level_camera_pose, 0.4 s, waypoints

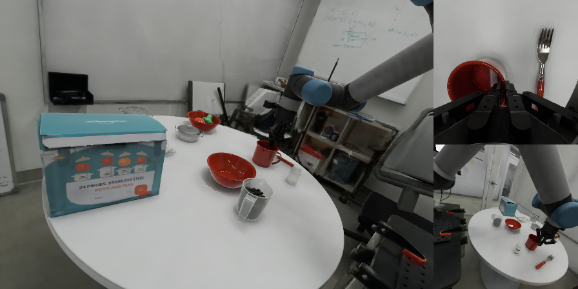R 316 320 823, -2 100 -1, 70 2 71, 5. Camera 402, 11 42 90, 97 -25 0
R579580456498600499570502571005

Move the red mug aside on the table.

R577571431498600499570502571000
